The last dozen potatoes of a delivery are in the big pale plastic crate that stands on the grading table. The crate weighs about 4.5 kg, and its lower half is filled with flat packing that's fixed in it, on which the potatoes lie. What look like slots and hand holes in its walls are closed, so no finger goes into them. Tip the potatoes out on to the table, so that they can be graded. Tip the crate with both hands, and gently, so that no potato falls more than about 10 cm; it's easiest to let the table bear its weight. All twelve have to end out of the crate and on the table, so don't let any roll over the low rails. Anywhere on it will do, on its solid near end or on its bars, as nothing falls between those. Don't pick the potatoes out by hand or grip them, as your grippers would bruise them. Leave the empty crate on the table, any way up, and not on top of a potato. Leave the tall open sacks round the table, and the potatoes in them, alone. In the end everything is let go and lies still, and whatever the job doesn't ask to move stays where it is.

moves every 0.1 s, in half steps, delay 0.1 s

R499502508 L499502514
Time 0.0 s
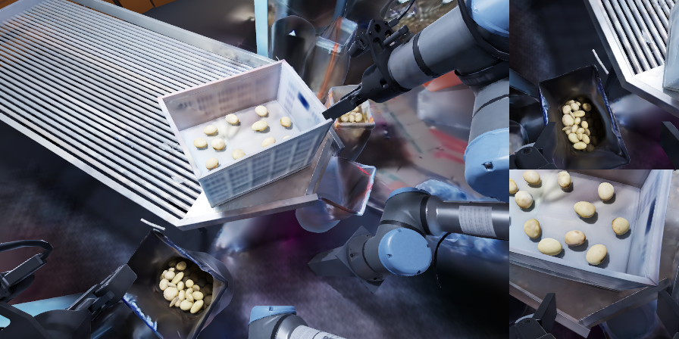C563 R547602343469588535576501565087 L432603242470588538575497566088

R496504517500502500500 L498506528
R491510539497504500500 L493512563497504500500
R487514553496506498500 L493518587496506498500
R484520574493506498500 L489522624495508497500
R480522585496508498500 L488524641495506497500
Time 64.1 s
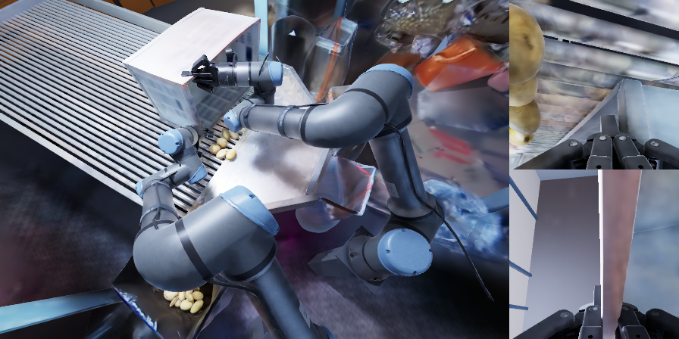C563 R435619396400502500502600494008 L439692397513570570402500519000

R503502497500498500540 L506496495
R520500499500498500540 L508486485
R537498503500500500538 L508476478
R555496500500500500525 L507466468
R562492500501500502513 L500460463
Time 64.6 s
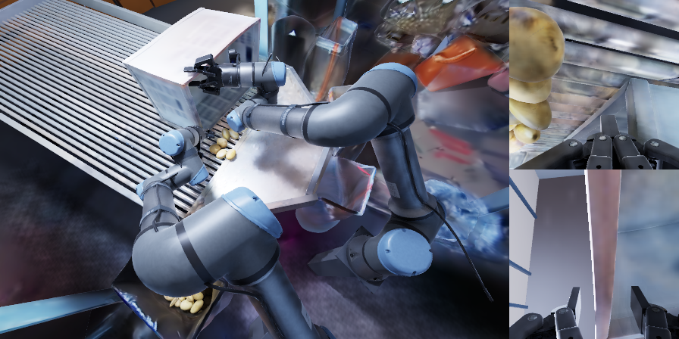C563 R438620395400503499503600494053 L441690394514570570402500519000

R575490505 L496452459500500500540
R581486510501502502500 L494450458499500498540
R591478521500508500500 L493444454499500498540
R594470528500514500500 L491442452500500500540
R599462540500520500500 L492440450501500502540
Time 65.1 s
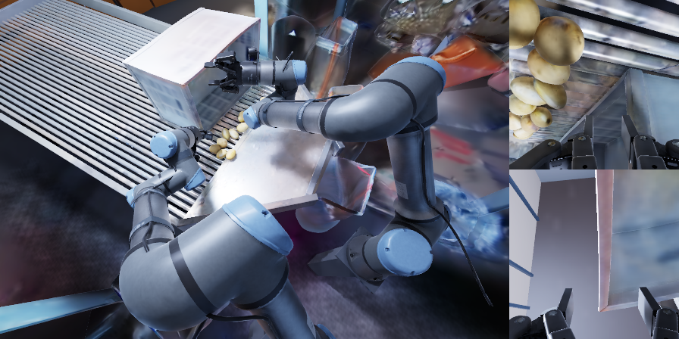C563 R456618398400502502502600494060 L441680385514570570402501519033

R601460546501524502500 L493442451501500502540
R608456553501530502500 L493444454500500500536
R612456555500532500500 L494446455500500500524
R616454557500534500500 L493454461500500500512
R616454557500534500500 L493458464
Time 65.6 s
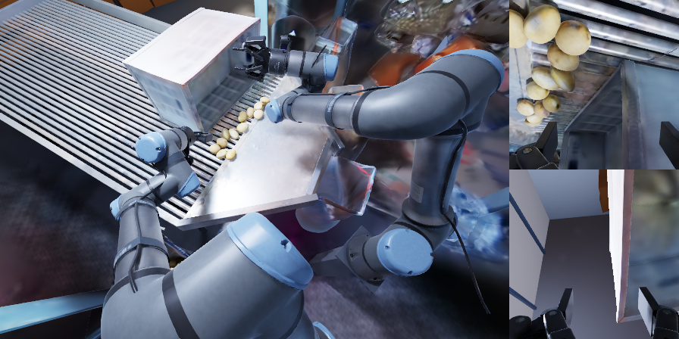C563 R480610409403502523501600494060 L440667374514570570402501519087

R610456553501534502500 L493470477
R603456551500532500500 L496478483
R590464545500528500500 L496490493
R580466540500524500500 L496494495
R556476526501518502500 L496498498
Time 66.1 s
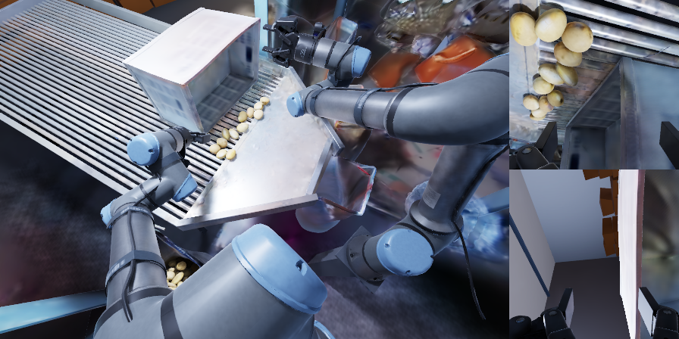C563 R503601421411503546499600494060 L440662370514570570402501519087

R541482518500512500500 L496498498
R519490507500506500500 L496498498
R510494502
R502496499
R500496497
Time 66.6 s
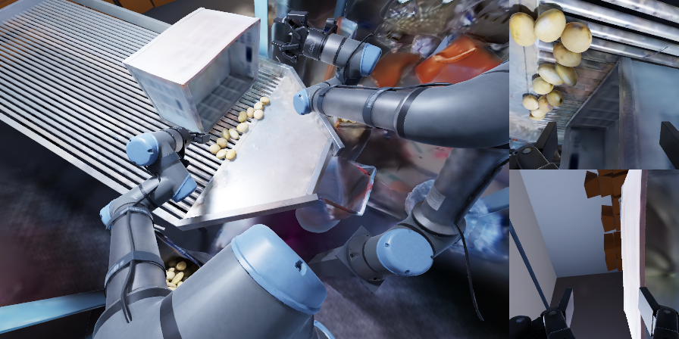C563 R509599424415503552499600493060 L439662370514570570402501519087

R499496498
R499496498
hold
hold
hold
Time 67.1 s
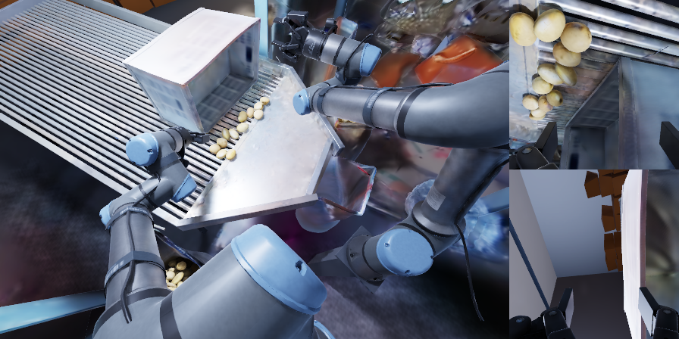C563 R509599424415502552499600494060 L439662370514570570402501519087

hold
hold
hold
hold
hold
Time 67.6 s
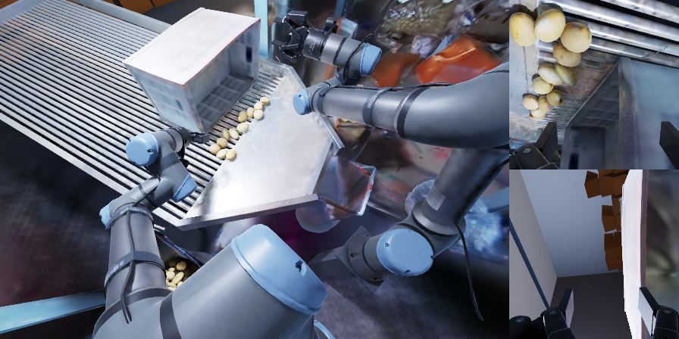C563 R509599424415502552499600494060 L439662370514570570402501519087

hold
hold
hold
hold
hold
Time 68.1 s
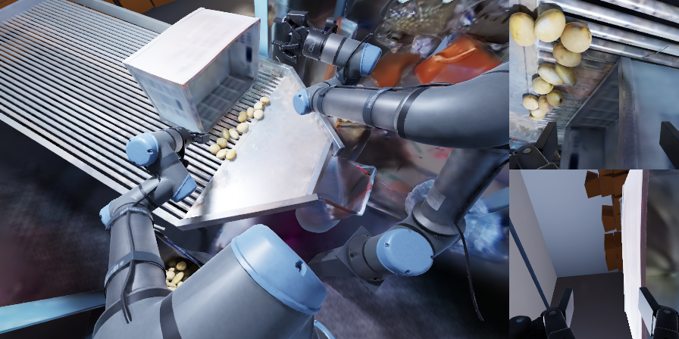C563 R509599424415502552499600494060 L439662370514570570402501519087

done
